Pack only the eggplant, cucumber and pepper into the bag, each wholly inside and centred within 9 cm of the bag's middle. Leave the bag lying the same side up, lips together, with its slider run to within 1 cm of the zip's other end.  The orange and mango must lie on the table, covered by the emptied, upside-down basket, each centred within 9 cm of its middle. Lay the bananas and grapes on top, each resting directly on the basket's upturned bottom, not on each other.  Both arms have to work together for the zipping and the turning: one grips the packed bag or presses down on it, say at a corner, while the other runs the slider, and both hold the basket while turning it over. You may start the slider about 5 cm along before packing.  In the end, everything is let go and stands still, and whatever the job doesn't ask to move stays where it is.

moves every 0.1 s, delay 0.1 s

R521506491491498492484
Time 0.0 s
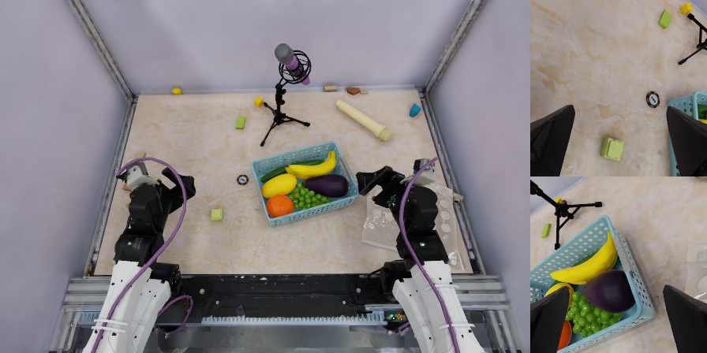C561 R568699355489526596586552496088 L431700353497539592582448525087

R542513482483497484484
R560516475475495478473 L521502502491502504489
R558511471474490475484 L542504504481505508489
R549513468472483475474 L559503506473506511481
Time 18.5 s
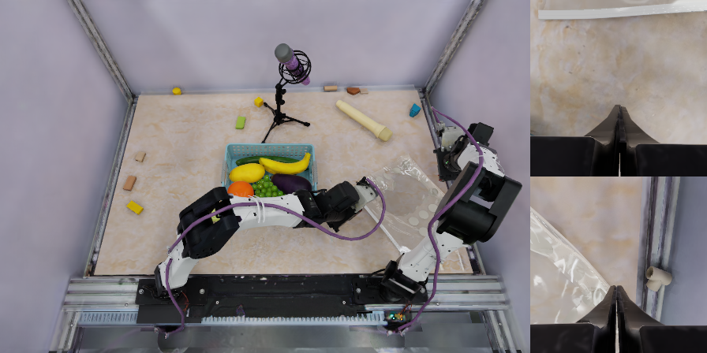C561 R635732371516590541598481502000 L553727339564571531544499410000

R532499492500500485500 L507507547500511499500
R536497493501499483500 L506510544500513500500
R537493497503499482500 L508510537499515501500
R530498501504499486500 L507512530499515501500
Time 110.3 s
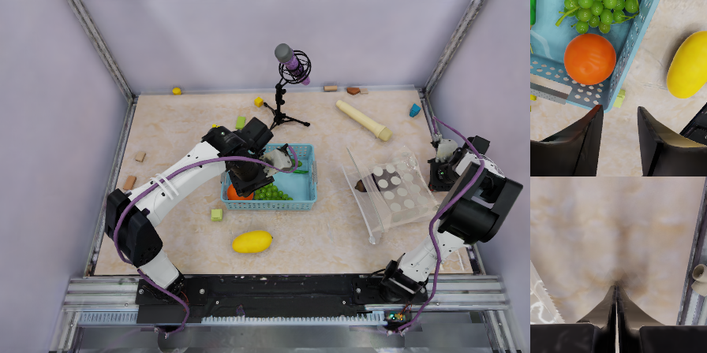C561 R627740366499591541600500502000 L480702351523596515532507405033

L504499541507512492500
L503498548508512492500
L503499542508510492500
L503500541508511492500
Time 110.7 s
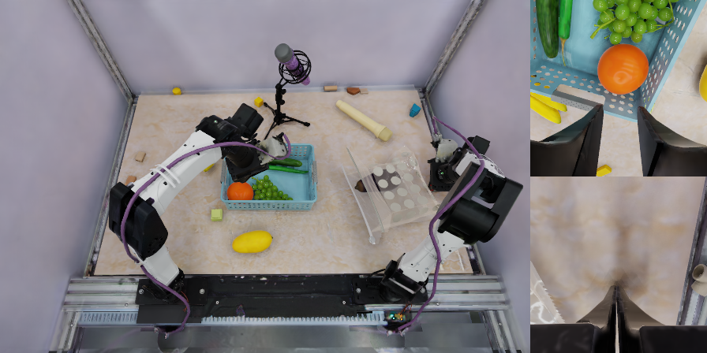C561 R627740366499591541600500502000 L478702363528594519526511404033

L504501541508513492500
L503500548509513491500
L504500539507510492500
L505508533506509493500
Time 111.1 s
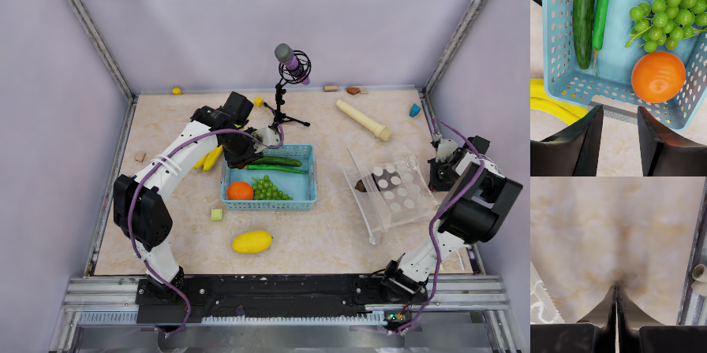C561 R627740366499591541600500502000 L476703375533592521519516403033

L507512527505508494500
L507515526504506494500
L505513521503504495500
L504513517502503495500
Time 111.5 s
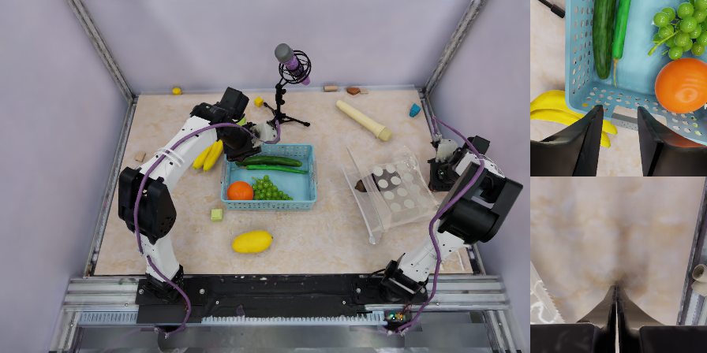C561 R627740366499591541600500502000 L476707381536591522515518403033

L505512513502503496500
L505514511501503496500
L504516510500502496500
L503517508500502497500
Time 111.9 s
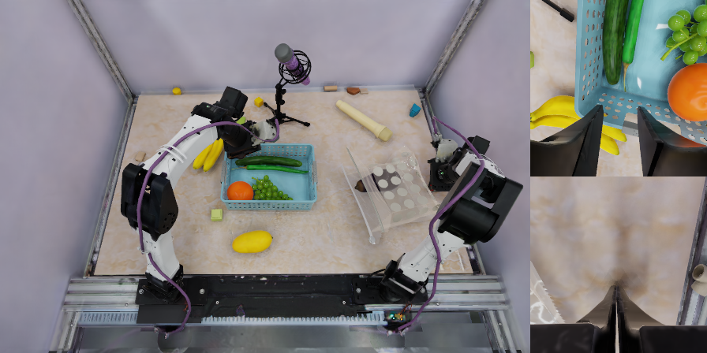C561 R627740366499591541600500502000 L476709384537590524514520403033

L502516506500502497500
L503516505500502497500
L502516506499502497500
L502515505499501497500
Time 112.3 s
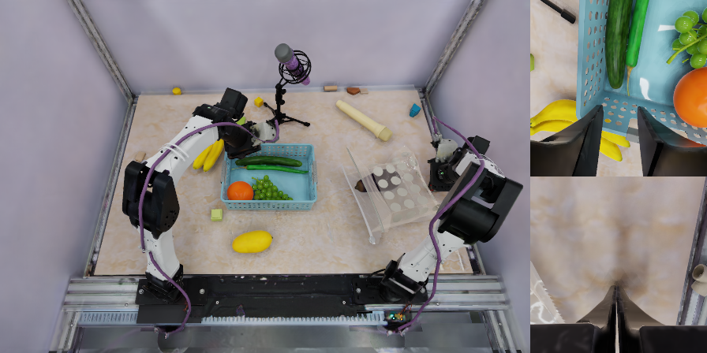C561 R627740366499591541600500502000 L476711386537590524513520403033

L502513504499501497500
L503509502499501497500
L503507501499502497500
L503507500499502497500
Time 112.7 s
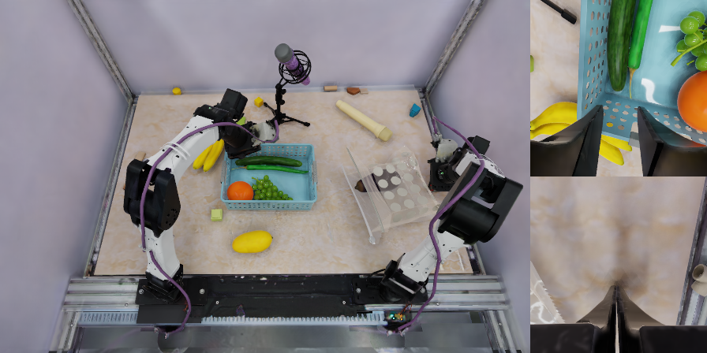C561 R627740366499591541600500502000 L476712387537590524514520403033

L503507500499502497500
L502507500
L501505500
L501503500
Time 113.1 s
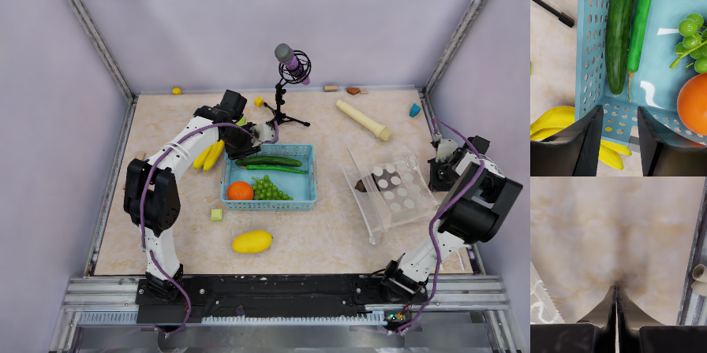C561 R627740366499591541600500502000 L477714387539589523513519403033

hold
hold
hold
hold
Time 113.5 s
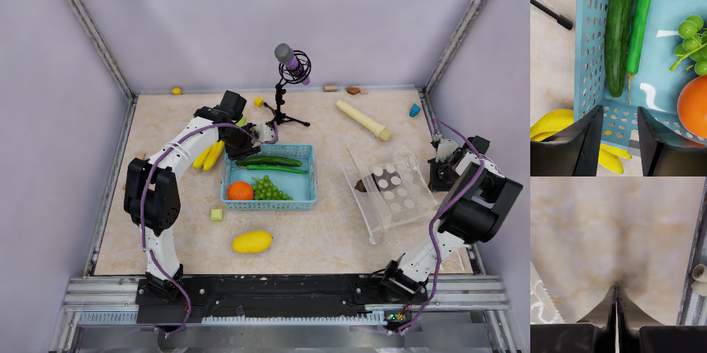C561 R627740366499591541600500502000 L477715387540589522512519403033

hold
L498509505
L496519511501499500500
L495529516
L494534519
L497523516
L499519513503500500500
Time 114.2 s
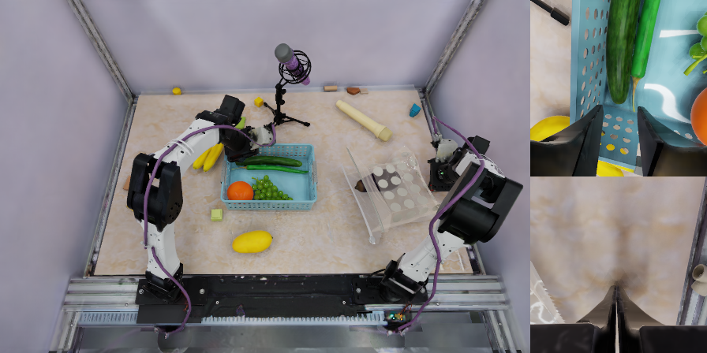C561 R627740366499591541600500502000 L474725391539590522514518403033

L501515510504501499500
L501513508503501499500
L501515506
L501514506
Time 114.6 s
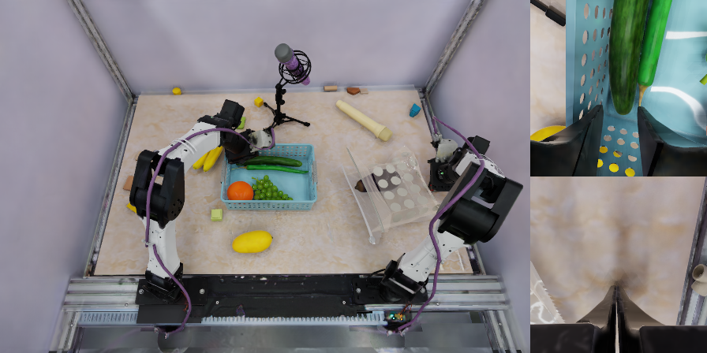C561 R627740366499591541600500502000 L475729392540589523513520403033

L501513503
L501512503
L501508503
L501508503
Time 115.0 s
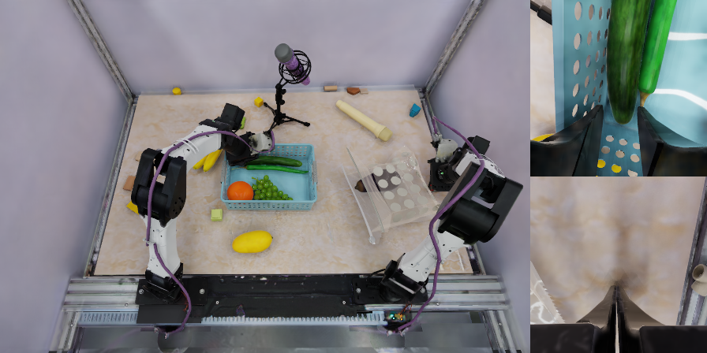C561 R627740366499591541600500502000 L475733392540589524513520403033

L500508502
L500510502
L500509502
L500506502
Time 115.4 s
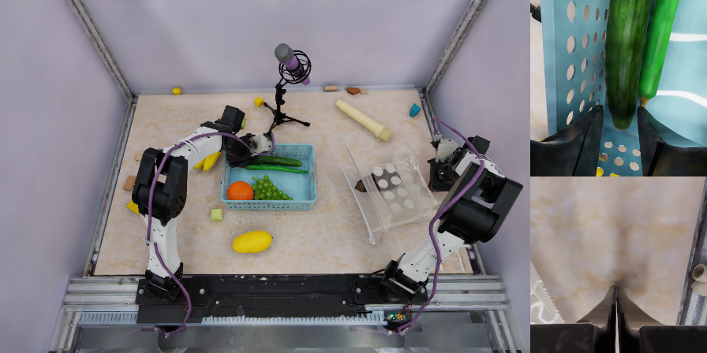C561 R627740366499591541600500502000 L475735392540589524513520403033

L500504502
L500502502
L500502502
L500501502
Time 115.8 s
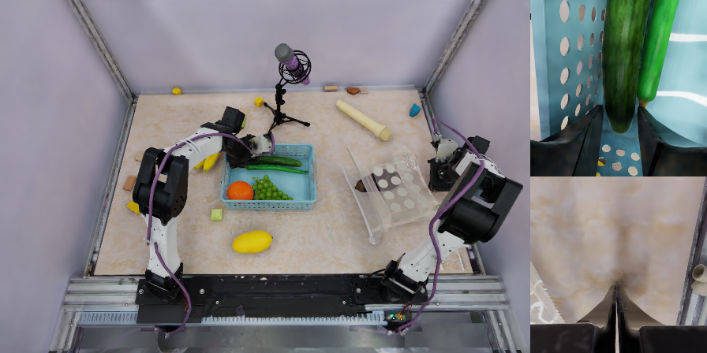C561 R627740366499591541600500502000 L475736392540589524513520403033

L500501502
L500501502
L500501502
hold
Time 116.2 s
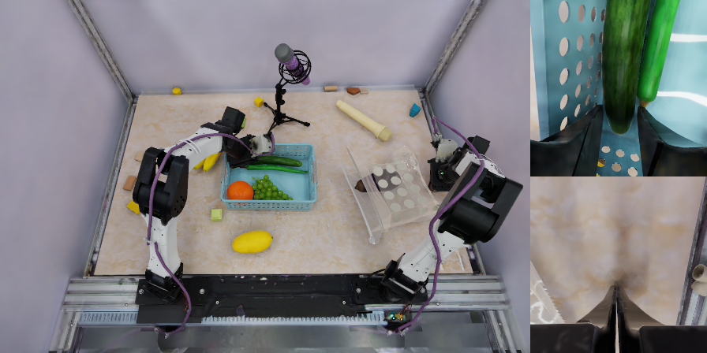C561 R627740366499591541600500502000 L475736393540588524513520403033

hold
L499500501500499500468
L499500501500499500468
L499499500500500500478
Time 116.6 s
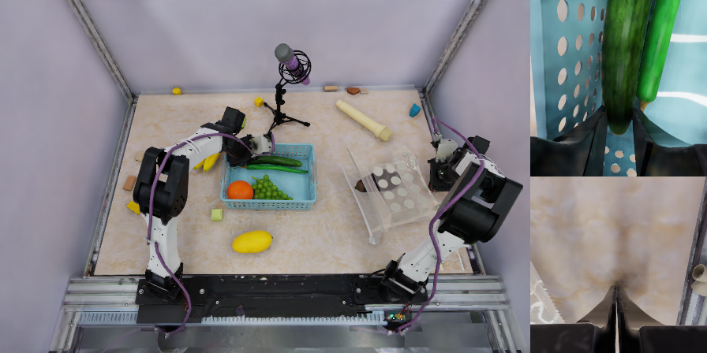C561 R627740366499591541600500502000 L475736393540588524513520403022

L499499500500500501480
L499499500500500501480
L499499500500500500480
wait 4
L500489498
L500479495
L500467493
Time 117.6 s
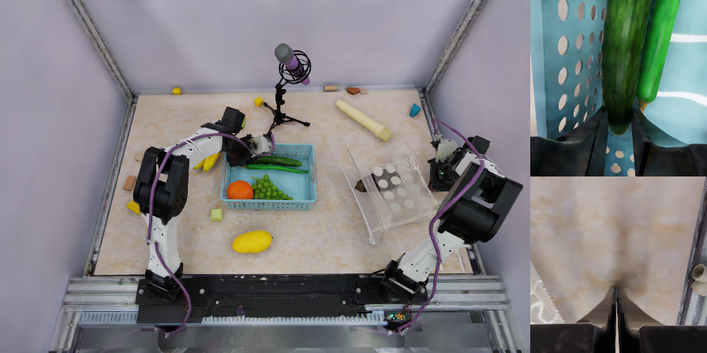C561 R627740366499591541600500502000 L475736393540589524513520403022

L500456492
L501442493
L501431492503500499490
L502442493503500499490
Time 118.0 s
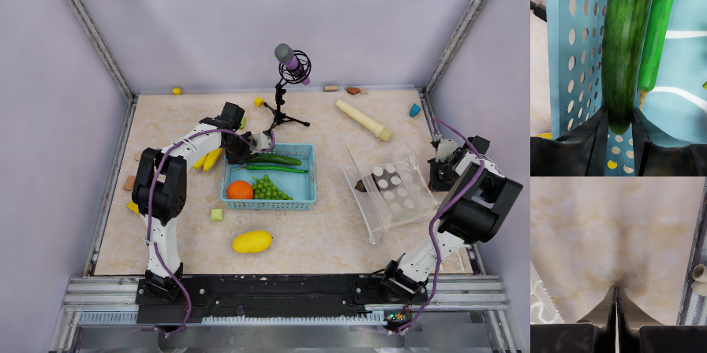C561 R627740366499591541600500502000 L474727392540589522513519403022

L501460491
L500478489
L500487490
L501487492
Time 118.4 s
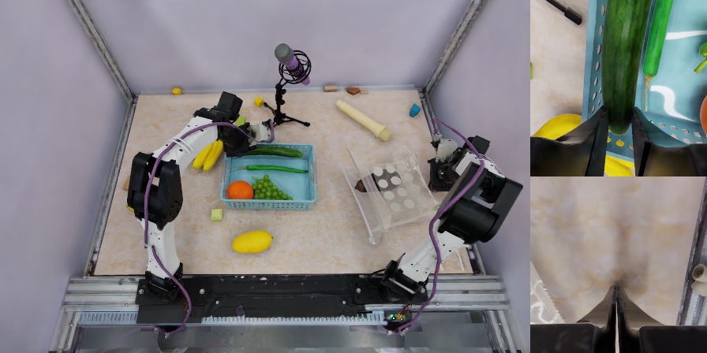C561 R627740366499591541600500502000 L474721392540589523513519403022

L502486494
L501486496
L502486498
L502490499
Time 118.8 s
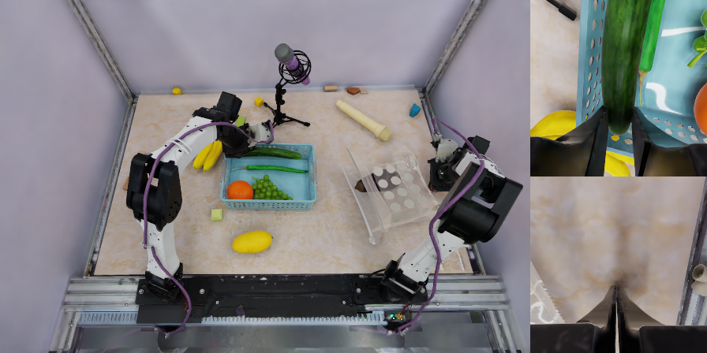C561 R627740366499591541600500502000 L473719390539589523513520403022

L503495500
L502500501
L501502501
L501502501
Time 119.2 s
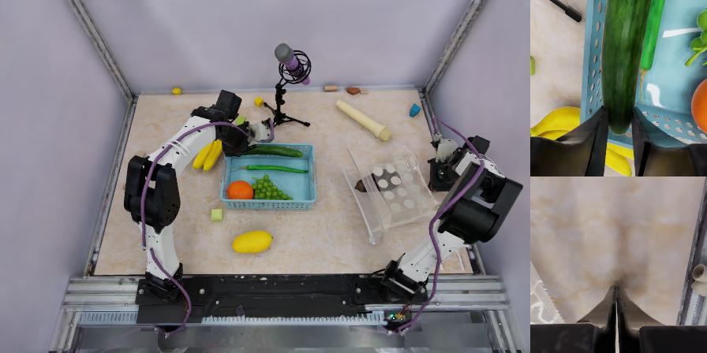C561 R627740366499591541600500502000 L474717390540588524513521403022

L500503501
L500502501
L501502501
L501502501
L500503501
L500504500
L500504500
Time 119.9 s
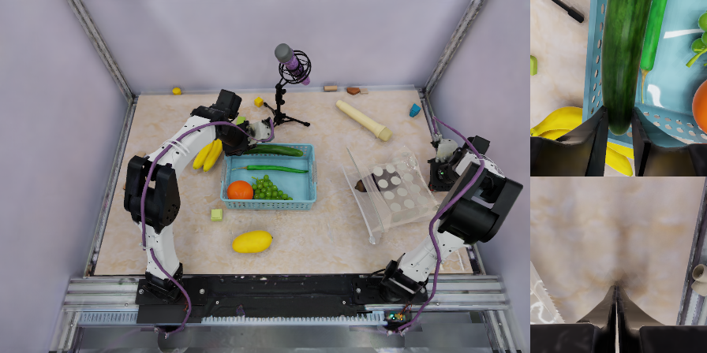C561 R627740366499591541600500502000 L474716391540588525513521403022

L500504500
L500504500
L500504500
L500504500
L500504500
L500484496
L501465493
L506456493504503501490
L511456492507505502490
L515470490511509504490
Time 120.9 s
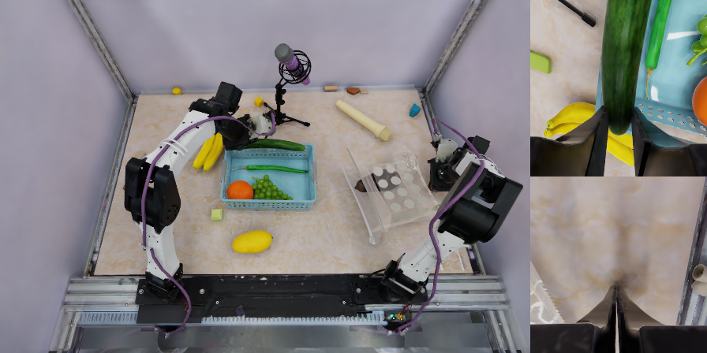C561 R627740366499591541600500502000 L477708391541587527512524404022

L519474492516512505490
L521473498521515504490
L522474503525516504490
L523475508527516503490
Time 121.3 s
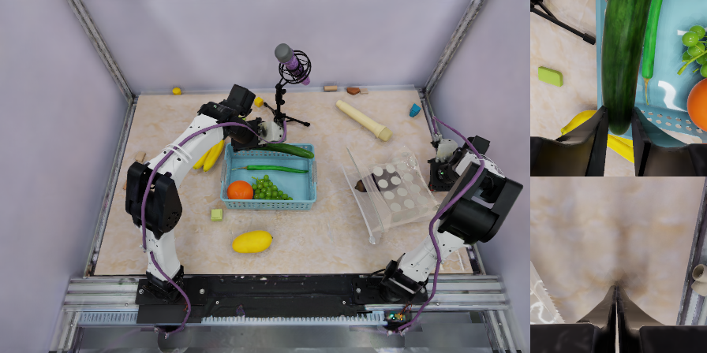C561 R627740366499591541600500502000 L484705388540587531498534406022

L525475511528516503490
L526474512528516502490
L527471513529516502490
L527470513529516502490
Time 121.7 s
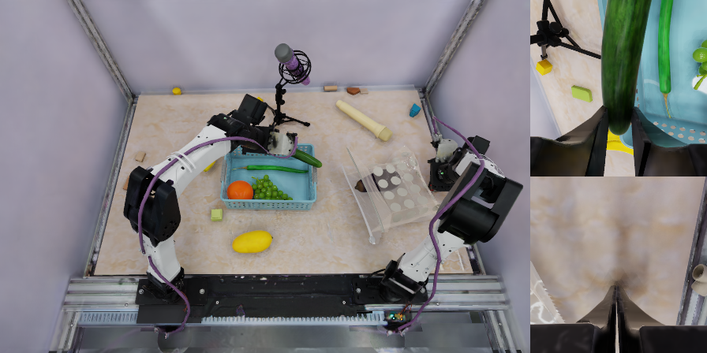C561 R627740366499591541600500502000 L492704388542582540481551416022

L527468513530516502490
L527467512530516501490
L527466512530516501490
L528466511530516501490
